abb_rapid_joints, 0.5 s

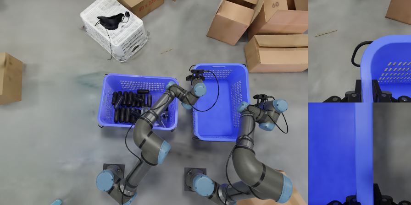R joints -117 -113 -96 -57 98 -29, 515 -676 301, 15 8 -98, 3 -100 -8, 18. L joints -124 -145 -52 -35 109 -31, 762 -275 344, 68 -7 -73, 0 -100 9, 18. Camera 194 1 1549, 27 2 -96, 4 -100 -1
T_ROB_R: MoveAbsJ [-117.1,-112.7,-96.1,-57.3,98.4,-28.7], vmax, fine, tool0;
T_ROB_R: g_MoveTo 17.7;
T_ROB_L: MoveAbsJ [-124.4,-145.0,-52.3,-35.1,109.4,-30.8], vmax, fine, tool0;
T_ROB_L: g_MoveTo 18.1;

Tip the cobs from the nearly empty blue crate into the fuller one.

T_ROB_R: MoveAbsJ [-117.2,-116.3,-94.4,-59.4,98.6,-28.8], vmax, fine, tool0;
T_ROB_R: g_MoveTo 0.0;
T_ROB_L: MoveAbsJ [-124.5,-148.0,-49.4,-39.1,109.0,-30.9], vmax, fine, tool0;
T_ROB_L: g_MoveTo 0.3;
